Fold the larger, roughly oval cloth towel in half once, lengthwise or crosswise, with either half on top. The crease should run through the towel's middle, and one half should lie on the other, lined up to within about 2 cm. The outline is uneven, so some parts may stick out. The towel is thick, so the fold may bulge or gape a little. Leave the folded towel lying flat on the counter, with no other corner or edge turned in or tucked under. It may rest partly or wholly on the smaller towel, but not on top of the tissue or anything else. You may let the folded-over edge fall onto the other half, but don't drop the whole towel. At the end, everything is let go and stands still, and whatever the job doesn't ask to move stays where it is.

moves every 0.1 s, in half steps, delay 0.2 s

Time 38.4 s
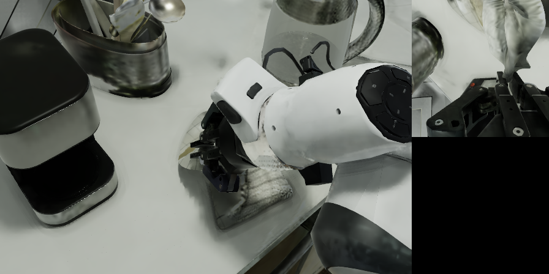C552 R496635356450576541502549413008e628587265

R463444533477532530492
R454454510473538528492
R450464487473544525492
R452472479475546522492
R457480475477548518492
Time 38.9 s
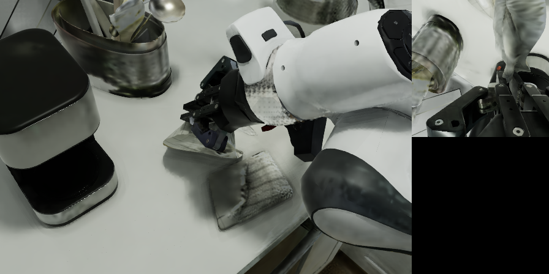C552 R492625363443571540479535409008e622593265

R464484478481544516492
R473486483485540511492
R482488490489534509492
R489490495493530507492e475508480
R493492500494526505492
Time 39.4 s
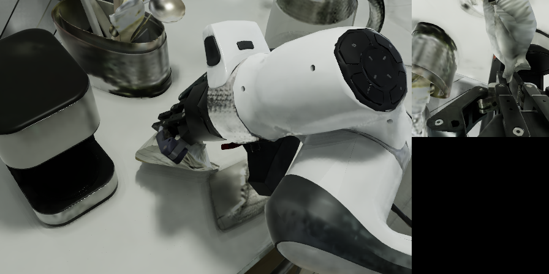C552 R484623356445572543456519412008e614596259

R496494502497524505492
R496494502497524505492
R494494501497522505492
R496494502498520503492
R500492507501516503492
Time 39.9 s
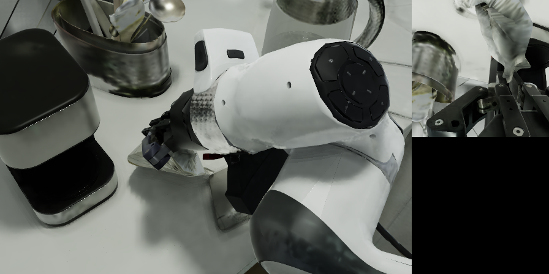C552 R481623353447572545445511417008e611597257

R505492511502512501492
R507494515503510499492
R509494516503510499492
R507494515503508499492
R503496509503508499492
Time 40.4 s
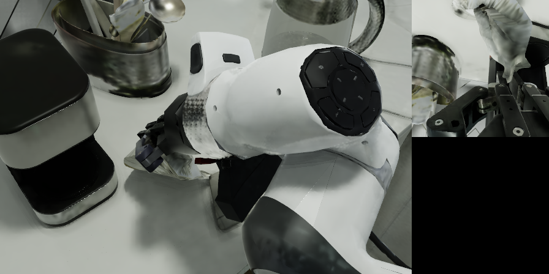C552 R480623352448572545442509419008e609598255

R501498506
R501498503e500496500
Re503494502
hold
R499496497
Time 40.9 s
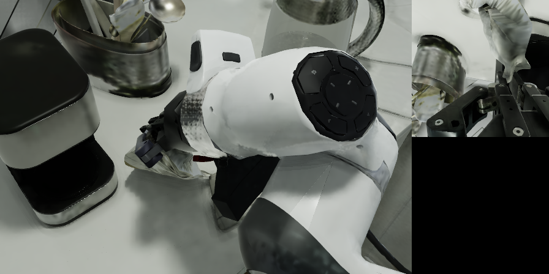C552 R481623354451572549439511422008e608599254

R501496498
R503496499
hold
hold
R501502496
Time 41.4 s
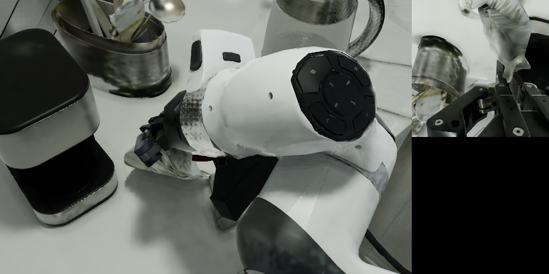C552 R480622354450572549438510422008e607599254

R502504497
R501504498
hold
hold
hold
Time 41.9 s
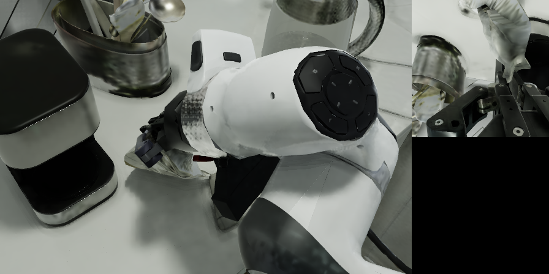C552 R481622354450572548439510422008e608598254

hold
hold
R492492494501502506492
R485486490499506512492
R480482486497512515492
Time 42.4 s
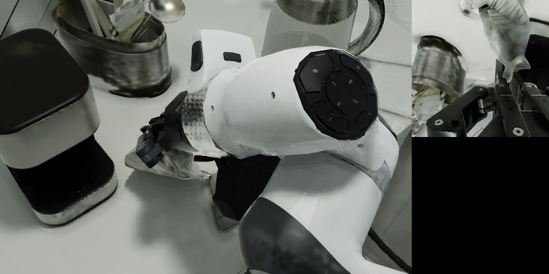C552 R481622354450572548439510422008e608598254

R480480486494516515492e499490494
R487484491498514510492
R492490494498510506492
R495496497499506504492
R498498499498506503492
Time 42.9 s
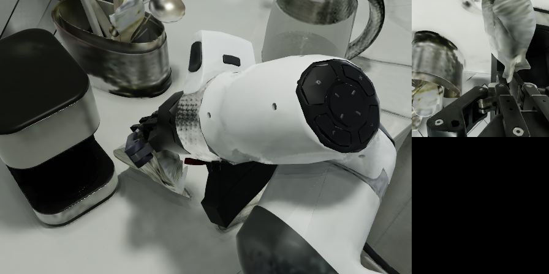C552 R478620352447569550436505424008e609596254

R498500499498506503492
R500500500498506503492
hold
hold
hold
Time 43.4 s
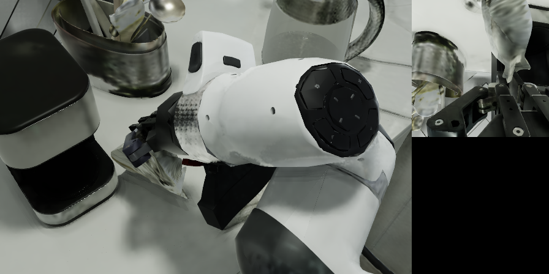C552 R477619352447568550434504425008e609596254

hold
hold
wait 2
R510508514501496503492
R521518529498492506492
R535530544492492509492
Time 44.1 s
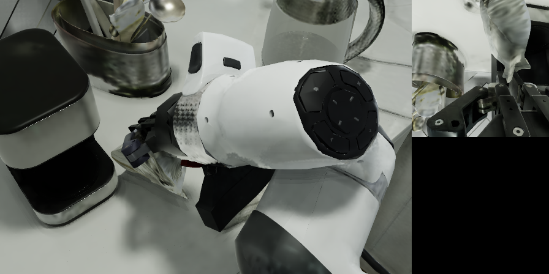C552 R477619351447568550433503426008e609596254

R542536548487492508492
R536530540485492507492
R524524529487492508492
R511522520488492511492
R505522513488492511492
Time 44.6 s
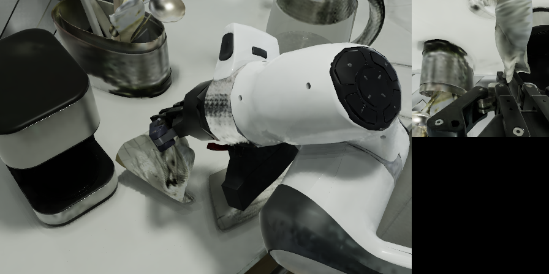C552 R484624360444568547433497426008e614595259

R503520514490492510492
R503518514492492509492
R504514515493494510492
R503512517493494510492
R505512518493494510492
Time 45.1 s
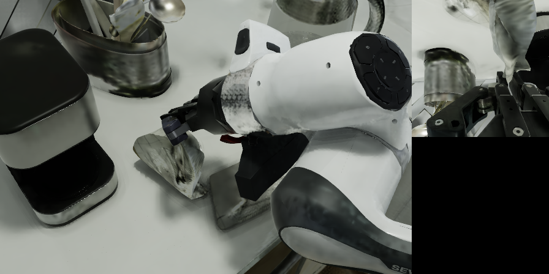C552 R487627362442569543434490425008e616597261

R503510514494494508492
R499506512497494508492
R496504509497494508492
R495502507498494506492
R495502507498494506492
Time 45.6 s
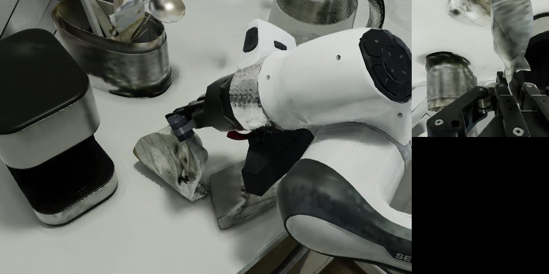C552 R488629364440569541434487426008e617598262

R497500508498494506492
R499500509499496504492
R499502509
R497500505
R496500499
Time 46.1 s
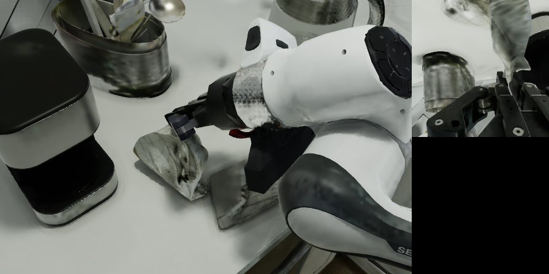C552 R488629364438568539436485424008e617599263

R495498497
R496496495
R498496496
hold
hold
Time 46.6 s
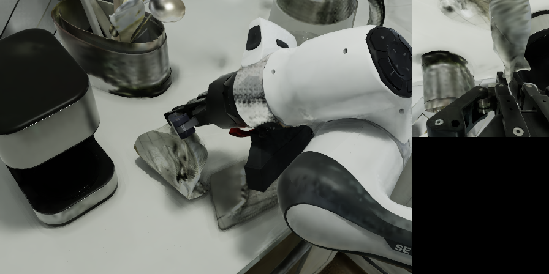C552 R487629365437567538437484424008e616601263

R504502501
R504502501
R504502501
R504502501
R504502501
R504502501
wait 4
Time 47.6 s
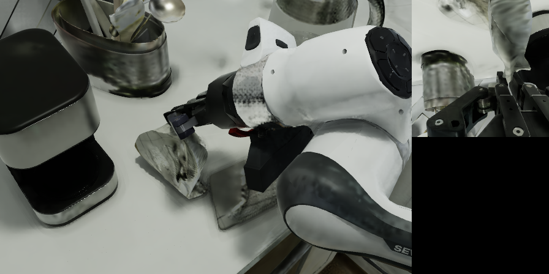C552 R487629365437567539437484424008e616601263

hold
R510516510493500507492
R521532522486500513492
R531552536482500519492
R534562546482500526492
R521550536487498523492
R514548532490498522492
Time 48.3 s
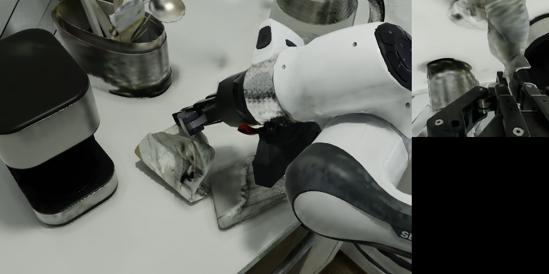C552 R491633368435568535436477427008e619602265

R506540523492498521492
R502532521492498521492
R501526520494498520492
R504522519495498518492
R502518521497500518492
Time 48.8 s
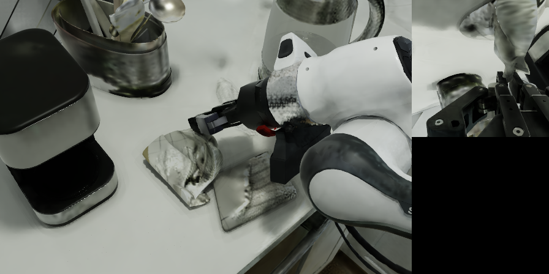C552 R496643373430565530438465430008e622607268

R501516520499500516492
R501514520500500514492
R499514519500500514492
R501512520500500514492
R502512521500502514492
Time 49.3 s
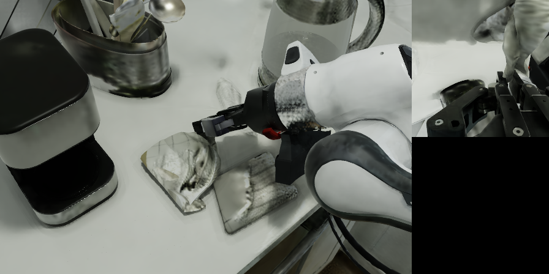C552 R497647374426562527440459431008e623610270

R502508518501502513492
R500504517502502511492
R500500514503500509492
R498496513504500508492
R498496513504500508492
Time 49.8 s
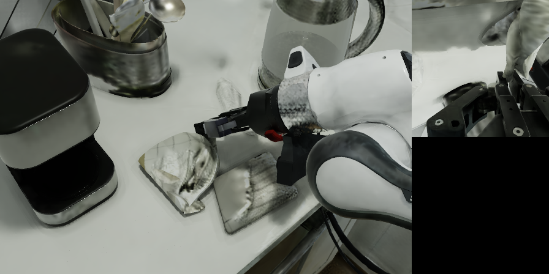C552 R497649375425560526441456432008e623613270

R498496513503500507492
R498500513503502507492
R500500510
R497500505
R496498499
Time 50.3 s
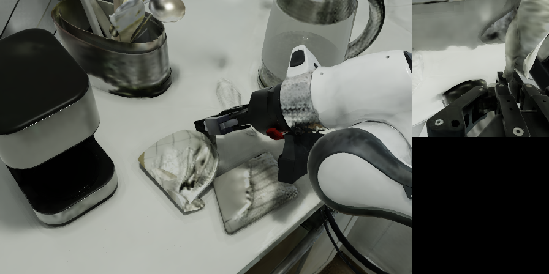C552 R498649376423558526443455432008e623614270

R497496498
R497496498
hold
hold
hold
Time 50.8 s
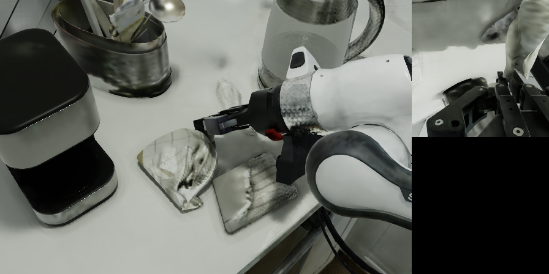C552 R497649377422557527443454432008e623615269

hold
R503502499498500499522
R503502499498500499522
R503502499498500499521
R503502499498500499512
hold
